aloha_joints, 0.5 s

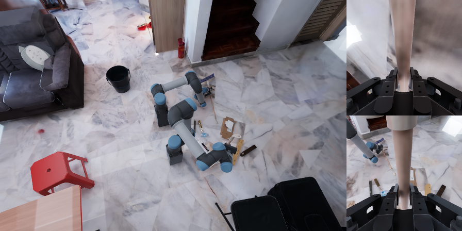R joints -252 -97 102 -59 -47 -139, 384 -454 648, 52 62 -59, 78 -63 2, 16. L joints -177 -7 79 -206 -66 104, 760 528 58, 62 44 -66, -77 18 -61, 18. Camera -175 -786 1945, 15 48 -86, 96 -29 0
[-3.082, -0.130, 1.377, -3.594, -1.159, 1.819, 0.21, -4.405, -1.697, 1.789, -1.026, -0.817, -2.429, 0.19]

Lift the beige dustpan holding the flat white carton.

[-3.088, -0.088, 1.343, -3.609, -1.149, 1.825, 0.42, -4.403, -1.699, 1.782, -1.021, -0.813, -2.428, 0.00]
